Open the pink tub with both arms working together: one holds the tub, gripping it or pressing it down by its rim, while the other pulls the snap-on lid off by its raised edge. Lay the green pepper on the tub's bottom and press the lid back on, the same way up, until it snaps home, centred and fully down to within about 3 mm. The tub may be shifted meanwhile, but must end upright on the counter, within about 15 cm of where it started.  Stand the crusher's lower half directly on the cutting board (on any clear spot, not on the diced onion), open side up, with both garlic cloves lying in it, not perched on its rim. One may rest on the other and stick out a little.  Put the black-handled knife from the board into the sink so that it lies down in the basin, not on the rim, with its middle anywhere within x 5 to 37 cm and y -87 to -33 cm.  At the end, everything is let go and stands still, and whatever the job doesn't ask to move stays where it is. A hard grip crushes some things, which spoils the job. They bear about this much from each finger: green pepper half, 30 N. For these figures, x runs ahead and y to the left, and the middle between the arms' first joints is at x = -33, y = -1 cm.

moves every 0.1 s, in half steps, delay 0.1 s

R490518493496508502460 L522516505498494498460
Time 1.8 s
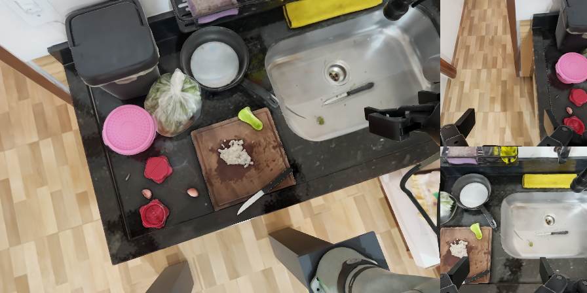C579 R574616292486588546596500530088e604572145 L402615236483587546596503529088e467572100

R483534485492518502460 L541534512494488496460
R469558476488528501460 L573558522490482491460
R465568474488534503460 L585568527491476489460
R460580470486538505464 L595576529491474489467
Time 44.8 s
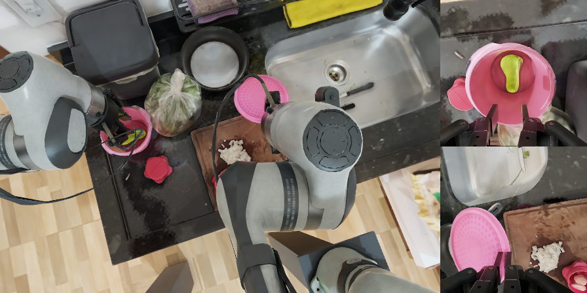C579 R532665298496595532513532406007e556559170 L444686300516599504477500597034e430555195

R470504494502498502493 L426434462502508498540
R443508487506496502493 L418432455506516496540
R401512479508494502493 L414452453515530491540
R439510485 L450478469512526493540
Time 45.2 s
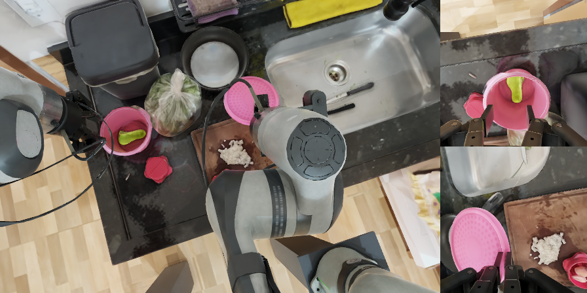C579 R521667296494594535515535408007e556560169 L427672292518598507490494599056e432551186

R427510486506498500493e474518491 L456486470515530491533
R462506498e478514495 L475488483510526495524
R419512484506498500493 L442480469515530491514
R456508492 L463488476510526495505
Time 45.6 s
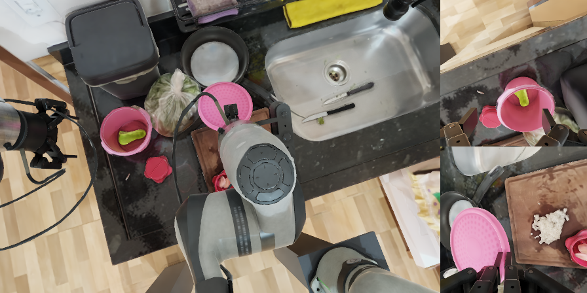C579 R508668293493592538517539409007e552562168 L418670287526596511511485598089e432549180

R421512486506498502493 L442484467517532489500
R405516483508496502493 L426480456523548489500
R367520471510494503493 L403472447527554483500
R373522475510496501493 L411474451523550485500
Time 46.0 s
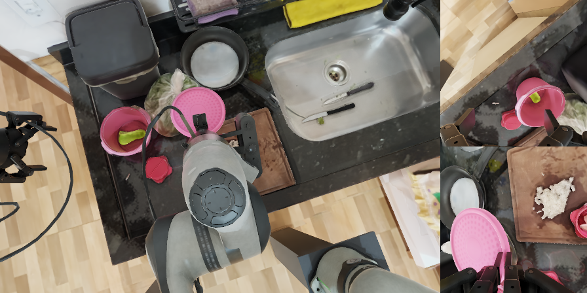C579 R491670289490590542519543412007e548565167 L405667279536592516534471590089e430548178

R383522482510496501493 L434478466519544487500
R379532483508496500493 L457486480512530493500
R379540485508498500493 L469490484508518494500
R388550492 L490494493504510498500
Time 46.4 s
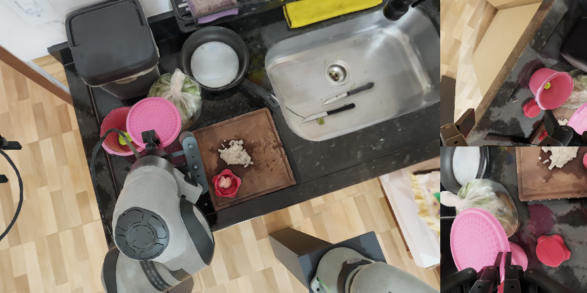C579 R462676283487587548522550416007e536577165 L391664272547587516555457572089e424549177

R396552496
R426540500e457538526
R452530501e471524522
R486518501
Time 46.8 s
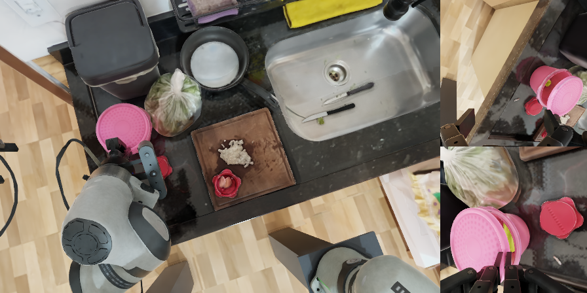C579 R445683282488586549521550416007e527586167 L391663272548586516555456571089e423550177

R496510500
R504508500
R504508500
R504508502
R504508502
R502506500
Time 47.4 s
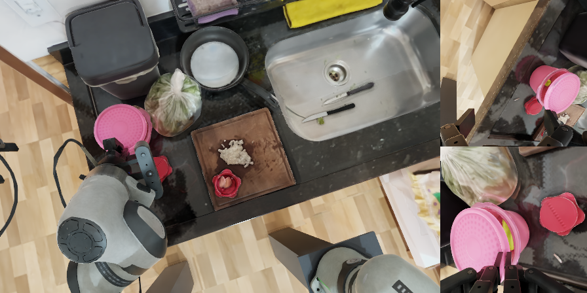C579 R445684282488586549521550416007e526587168 L391663272548586516555456571089e423550177

hold
hold
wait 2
R502514502
R502528504
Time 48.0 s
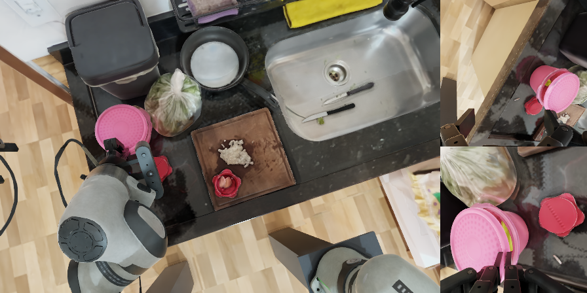C579 R445685282488587549521550416007e525587168 L391663272548586516555456571089e423550177

R502532504
R498524504
R498512498500498502514
R500504498498498502512
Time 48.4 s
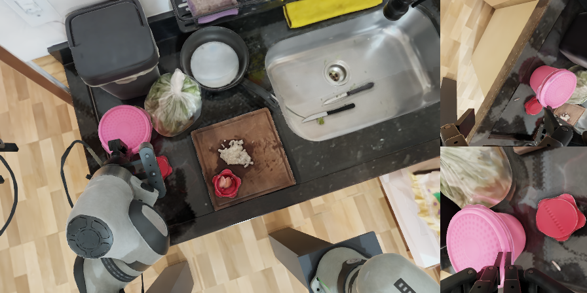C579 R445690283488586549521550416007e524589169 L391663272548586516555456571089e423550177

R500502500498500500512
hold
R500480508
R497458516
